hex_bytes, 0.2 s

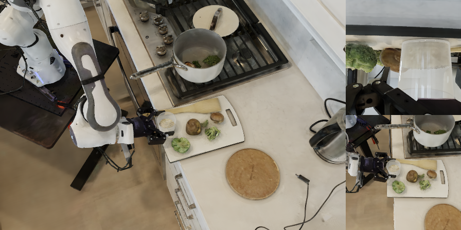R -15 1034 580, 87 35 34, -37 0 93, 85. Camera 1083, 0 86 51, 100 0 0

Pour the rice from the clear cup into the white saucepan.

80080080080080080000B
